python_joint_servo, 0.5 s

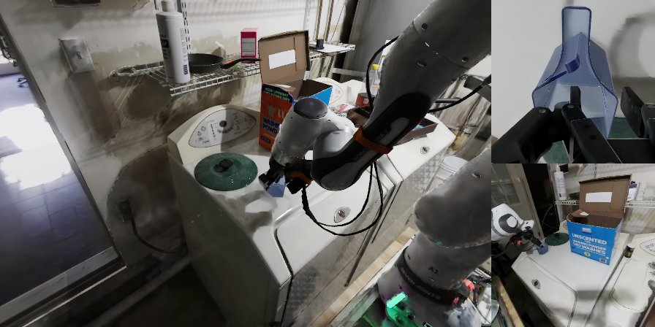R joints -16 -12 29 -161 -31 170 41, 441 103 51, 38 -10 -92, -3 99 -12, 38. Camera 6 534 562, 65 -49 -58, -59 -81 1
arm.servo_j([-0.277, -0.210, 0.505, -2.804, -0.549, 2.959, 0.723])
arm.gripper.move(0.038)

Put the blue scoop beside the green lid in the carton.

arm.servo_j([-0.280, -0.172, 0.506, -2.776, -0.550, 2.964, 0.723])
arm.gripper.move(0.000)
